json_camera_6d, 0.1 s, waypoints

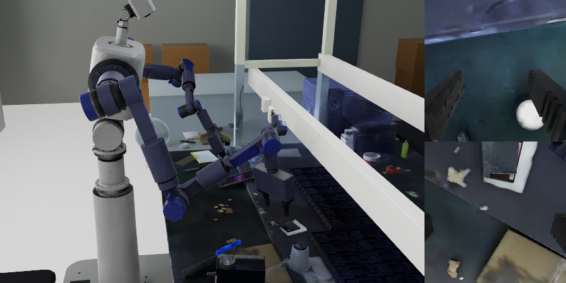R 221 226 1626, 16 88 45, 61 26 -74, 82. L 59 74 2209, 43 83 36, 1 39 -92, 44. Camera 869, 0 -94 -34
{"right": {"position": [0.221, 0.226, 1.626], "rotation": [0.772, -0.395, 0.498, 0.615, 0.265, -0.743], "gripper": 0.082}, "left": {"position": [0.059, 0.074, 2.209], "rotation": [0.901, -0.403, -0.162, 0.010, 0.391, -0.920], "gripper": 0.044}}

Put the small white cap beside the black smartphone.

{"right": {"position": [0.221, 0.226, 1.626], "rotation": [0.763, -0.401, 0.506, 0.624, 0.256, -0.738], "gripper": 0.082}, "left": {"position": [0.021, 0.101, 2.183], "rotation": [0.896, -0.403, -0.185, -0.038, 0.345, -0.938], "gripper": 0.044}}
